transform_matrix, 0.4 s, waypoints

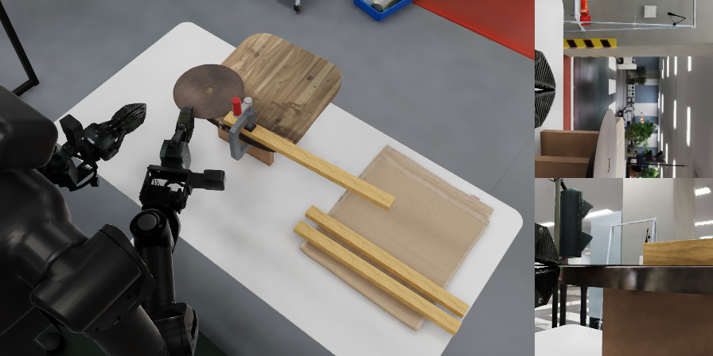R 494 110 200, 87 50 2, 3 0 -100, 2. L 444 236 160, 100 -1 0, -1 -100 0, 0. Camera -68 -611 1270, 41 35 -84, 64 -77 -1
right matrix: 0.497 0.027 0.867 0.494 -0.868 0.001 0.497 0.110 0.013 -1.000 0.023 0.200; gripper: 0.002
left matrix: -0.002 -0.013 1.000 0.444 0.004 -1.000 -0.013 0.236 1.000 0.004 0.002 0.160; gripper: 0.000

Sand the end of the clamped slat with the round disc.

right matrix: 0.497 0.027 0.867 0.485 -0.868 -0.001 0.497 0.107 0.014 -1.000 0.023 0.221; gripper: 0.000
left matrix: -0.003 -0.012 1.000 0.443 0.007 -1.000 -0.012 0.235 1.000 0.007 0.003 0.160
